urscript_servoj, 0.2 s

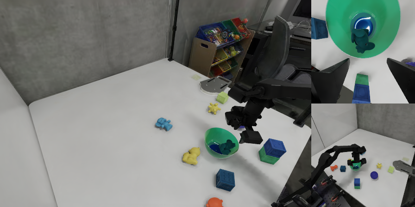R joints -10 145 118 -64 0 -53, 468 -85 121, -2 1 -100, 68 -73 -2, 73. Camera 397 470 644, 57 -51 -65, -65 -76 3
servoj([-0.1825, 2.5222, 2.0569, -1.1244, -0.0084, -0.9334])
rq_move(38)

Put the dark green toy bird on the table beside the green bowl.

servoj([-0.1295, 2.6194, 2.2123, -1.2184, -0.0196, -0.9054])
rq_move(36)
